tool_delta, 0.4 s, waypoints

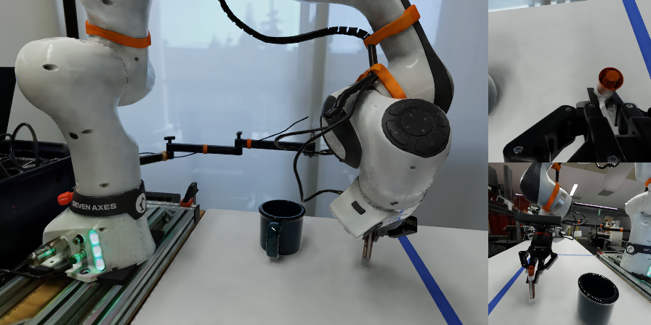R 254 309 554, 20 74 64, 95 2 -32, 16. Camera 385, 0 28 96, 100 -1 0

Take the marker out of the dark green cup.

R499506503499499497488
